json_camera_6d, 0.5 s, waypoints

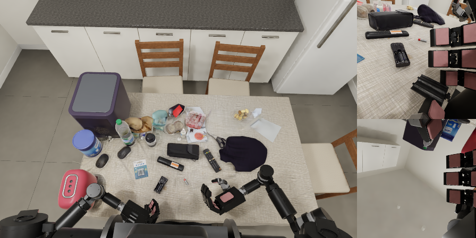R 179 359 1129, -81 -18 55, -57 8 -82, 60, tips -27 91 160, -22 152 178, -29 173 153, -25 194 127. L -173 534 1176, 20 78 59, -97 24 1, 24, tips -20 -99 157, -25 -139 155, -40 -139 115, -40 -158 90. Camera 1371, 0 -47 -88
{"right": {"position": [0.179, 0.359, 1.129], "rotation": [-0.101, 0.982, 0.162, -0.573, 0.076, -0.816], "gripper": 0.060, "thumb": [-0.027, 0.091, 0.160], "index": [-0.022, 0.152, 0.178], "middle": [-0.029, 0.173, 0.153], "ring": [-0.025, 0.194, 0.127]}, "left": {"position": [-0.173, 0.534, 1.176], "rotation": [0.138, 0.576, -0.806, -0.970, 0.243, 0.007], "gripper": 0.024, "thumb": [-0.020, -0.099, 0.157], "index": [-0.025, -0.139, 0.155], "middle": [-0.040, -0.139, 0.115], "ring": [-0.040, -0.158, 0.090]}}

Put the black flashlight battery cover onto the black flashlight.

{"right": {"position": [0.179, 0.359, 1.129], "rotation": [-0.102, 0.982, 0.162, -0.573, 0.075, -0.816], "gripper": 0.059, "thumb": [-0.026, 0.092, 0.160], "index": [-0.021, 0.153, 0.179], "middle": [-0.029, 0.173, 0.153], "ring": [-0.024, 0.195, 0.128]}, "left": {"position": [-0.117, 0.437, 1.151], "rotation": [0.244, 0.046, -0.969, -0.912, 0.349, -0.213], "gripper": 0.023, "thumb": [-0.020, -0.099, 0.157], "index": [-0.025, -0.140, 0.155], "middle": [-0.041, -0.139, 0.115], "ring": [-0.040, -0.159, 0.091]}}
